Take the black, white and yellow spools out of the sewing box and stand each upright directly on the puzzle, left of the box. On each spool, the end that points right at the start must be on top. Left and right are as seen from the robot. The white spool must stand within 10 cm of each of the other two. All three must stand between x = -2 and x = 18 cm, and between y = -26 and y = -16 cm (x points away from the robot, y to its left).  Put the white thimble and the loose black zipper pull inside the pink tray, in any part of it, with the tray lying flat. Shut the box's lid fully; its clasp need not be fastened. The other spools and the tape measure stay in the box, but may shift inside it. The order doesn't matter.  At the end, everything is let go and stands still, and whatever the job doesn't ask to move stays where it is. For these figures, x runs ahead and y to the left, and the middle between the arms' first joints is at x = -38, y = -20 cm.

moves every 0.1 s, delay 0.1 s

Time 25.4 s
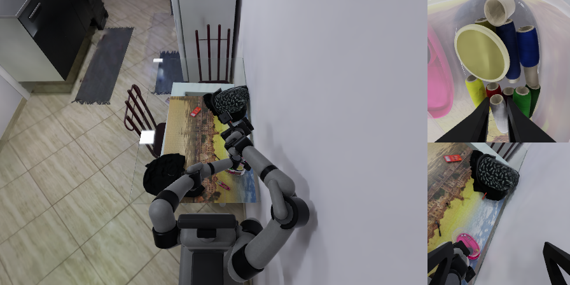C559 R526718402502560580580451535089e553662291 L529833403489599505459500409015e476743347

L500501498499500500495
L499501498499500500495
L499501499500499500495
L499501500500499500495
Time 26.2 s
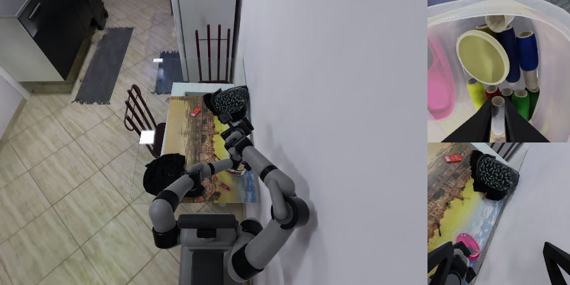C559 R526718402502560580580451535089e553662291 L530833402490599505459501409012e475743347

hold
L499491500
L499481500
L499468501
L500460504
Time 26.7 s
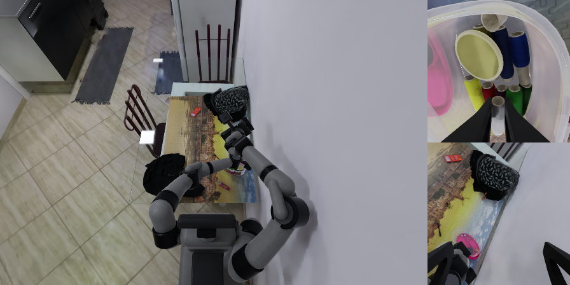C559 R526718402502560580580451535089e553662291 L530827401491600503460499408012e472741348

L499463504
L497469504
L497483502
L499493502
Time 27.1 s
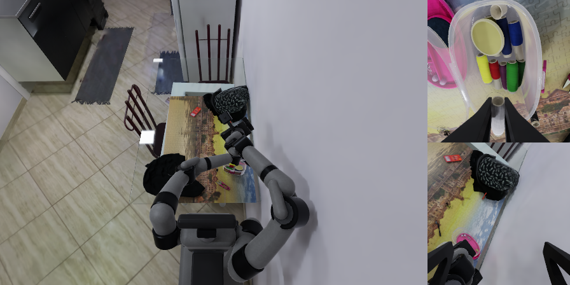C559 R526718402502560580580451535089e553662291 L530816402491599504460500408012e469735350

L500497501
hold
hold
hold
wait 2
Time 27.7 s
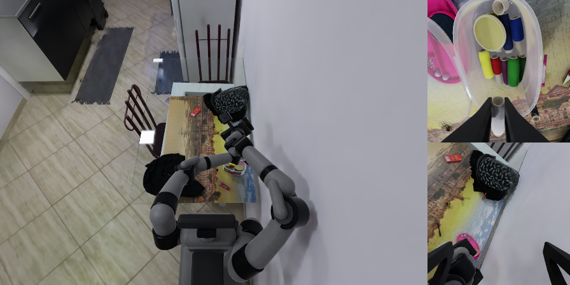C559 R526718402502560580580451535089e553662291 L530816402490599504460500408012e466734350

L487500495500504500500
L474501489499507499500
L453503487499509498500
L442504487499511497500
L438505485499512498500
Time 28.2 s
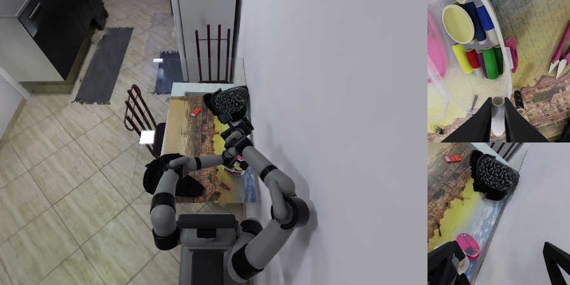C559 R526718402502560580580451535089e553662291 L517816395495600502447499415012e450732350

L439506485499512498500
L446517485498513497500
L451528486498513496500
L462533489499511497500
